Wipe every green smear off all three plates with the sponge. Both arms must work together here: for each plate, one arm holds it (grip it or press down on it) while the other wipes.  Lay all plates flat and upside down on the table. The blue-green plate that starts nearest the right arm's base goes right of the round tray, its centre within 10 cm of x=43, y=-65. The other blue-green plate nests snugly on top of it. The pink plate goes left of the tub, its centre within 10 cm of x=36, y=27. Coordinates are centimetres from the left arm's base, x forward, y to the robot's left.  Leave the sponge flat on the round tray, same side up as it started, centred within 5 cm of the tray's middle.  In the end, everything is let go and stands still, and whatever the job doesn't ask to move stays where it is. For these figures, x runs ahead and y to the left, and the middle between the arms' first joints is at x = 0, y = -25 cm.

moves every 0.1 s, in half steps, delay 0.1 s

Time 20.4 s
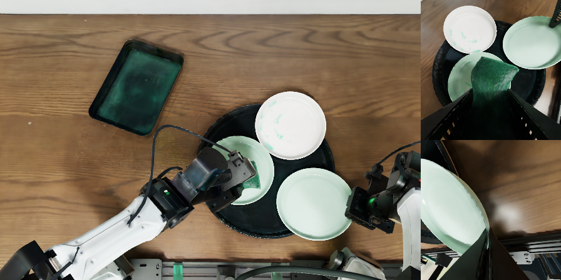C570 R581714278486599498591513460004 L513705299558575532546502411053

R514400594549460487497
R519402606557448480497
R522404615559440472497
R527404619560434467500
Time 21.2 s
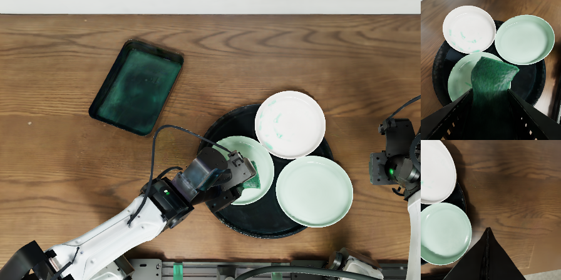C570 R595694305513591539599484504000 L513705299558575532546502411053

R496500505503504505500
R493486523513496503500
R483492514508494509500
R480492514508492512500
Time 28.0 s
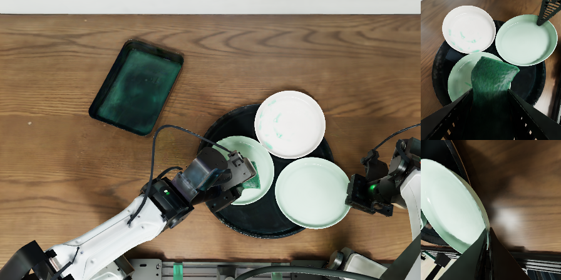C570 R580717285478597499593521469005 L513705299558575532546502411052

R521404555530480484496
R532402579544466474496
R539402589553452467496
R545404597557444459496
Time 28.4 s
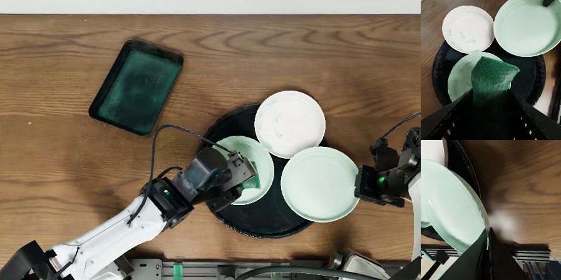C570 R584705294487598513597516483005 L513705299558575532546502411052

R547402602558440452496
R547398602556438445496
R545394600555438439496
R545388600554440435496
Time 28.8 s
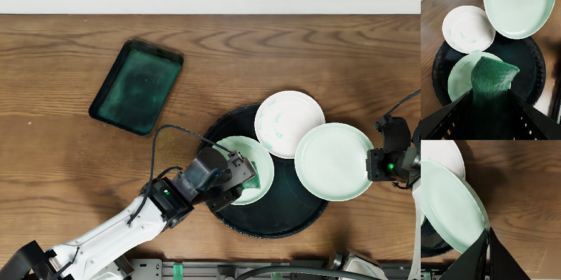C570 R593695311503592540599491511005 L513705299558575532546502411052

R544384599552442431496
R542388598549446426496
R542390595547450422496
R539416589541456419496
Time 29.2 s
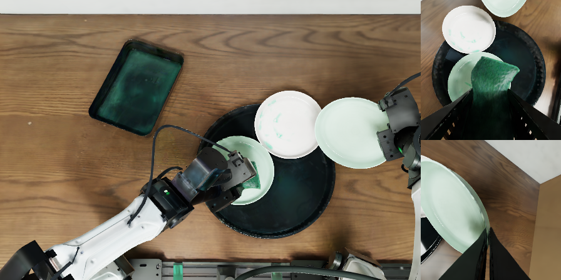C570 R602680329519570569583451526004 L513705299558575532546502411052

R537452582535462420496
R535504578527470417496
R537540577521476418496
R535554576517484419496
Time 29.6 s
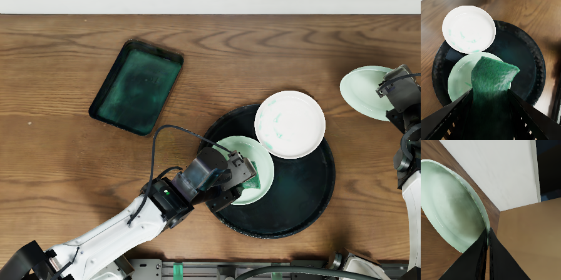C570 R609672347530534589549414516004 L513705299558575532546502411052

R535558573514488420496
R529556565511494430496
R525556554507498440496
R516550533503500457496
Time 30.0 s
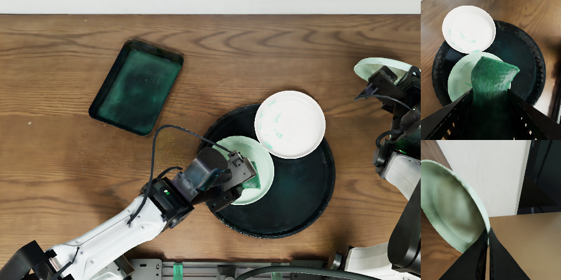C570 R615680359534508594513401504004 L513705299558575532546502411052

R510544522499500470496
R506524511499500483497
R505514507499500489497
R502500504501500493497
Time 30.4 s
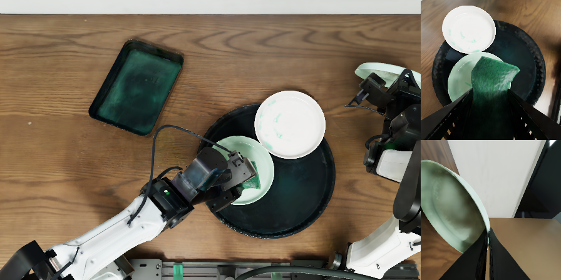C570 R616687361534505594504400504004 L513705299558575532546502411052

R502494504501502493497
R503492503
R503492503
R502492504
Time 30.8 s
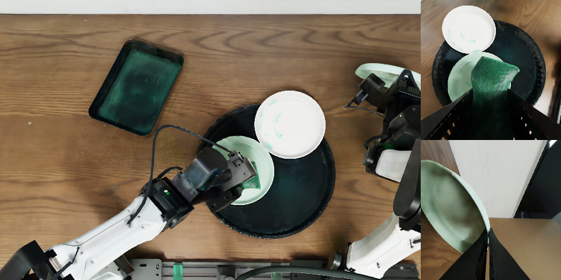C570 R616687361535505594503400504004 L513705299558575532546502411052

R502492504
R500494503
R500494503
R500494503
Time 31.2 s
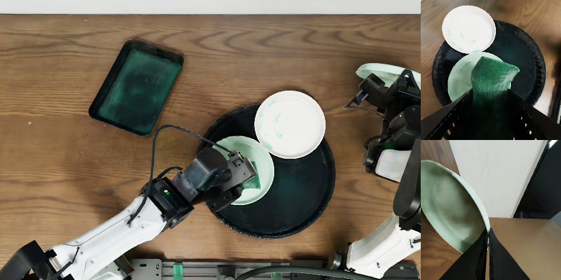C570 R616687361535504594501400504004 L513705299558575532546502411052

R500496503
R500496503
R500496503
R500496503
R500494503
R495498490497498503540
R493502478492498503540
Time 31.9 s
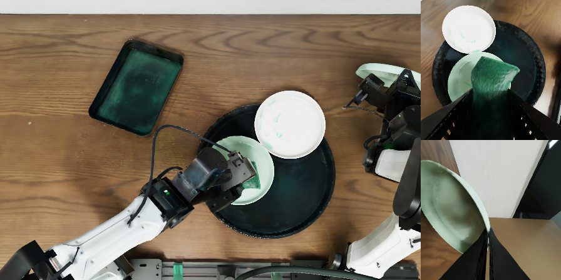C570 R616687361535505594501400505017 L513705299558575532546502411052

R483512456479500509540
R476514436474500512520
R474518432470500513512
R476528439467498514500
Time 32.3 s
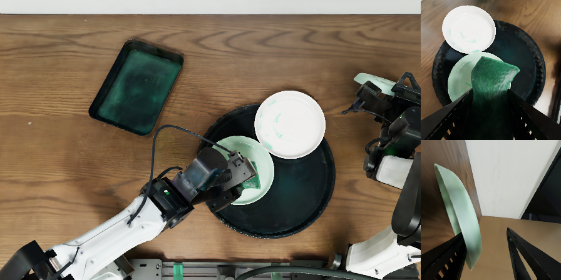C570 R613692354534523591508403522061 L513705299558575532546502411052

R479542448466498515500
R481550452464498514500
R483558456463500515500
R486560461464500514500
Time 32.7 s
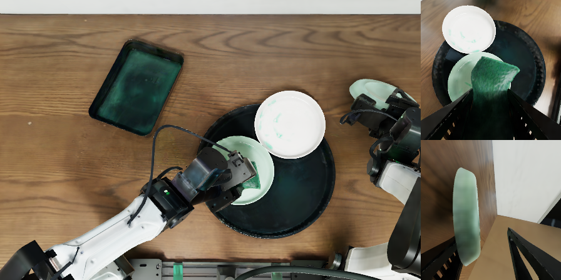C570 R610704346531548582517413545061 L513705299558575532546502411052

R489552470468500512500
R493546478471498512500
R495538488478498510500
R497540492482500508500
